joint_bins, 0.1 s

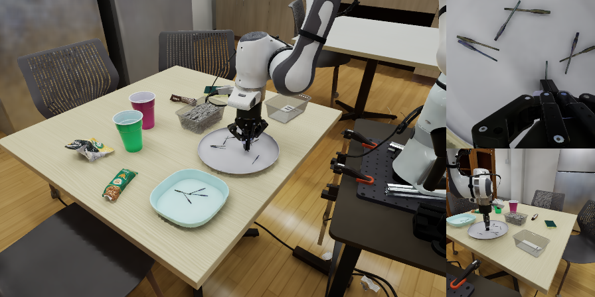R joints -25 30 22 -136 -37 161 -104, 486 29 27, 2 1 -100, -74 -67 -2, 3. Camera 215 790 583, 35 -74 -58, -91 -42 -1

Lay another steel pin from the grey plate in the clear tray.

125 125 131 127 131 126 126 0
